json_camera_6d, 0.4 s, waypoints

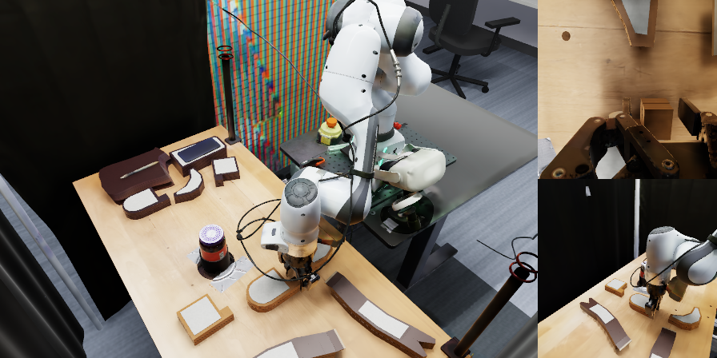R 73 270 1050, 2 72 70, 61 55 -58, 54. Camera 940, 0 -73 -68
{"arm": {"position": [0.073, 0.270, 1.050], "rotation": [0.795, -0.437, 0.421, 0.606, 0.545, -0.579], "gripper": 0.054}}

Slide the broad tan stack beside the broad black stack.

{"arm": {"position": [0.070, 0.282, 1.053], "rotation": [0.801, -0.419, 0.427, 0.598, 0.548, -0.585], "gripper": 0.054}}
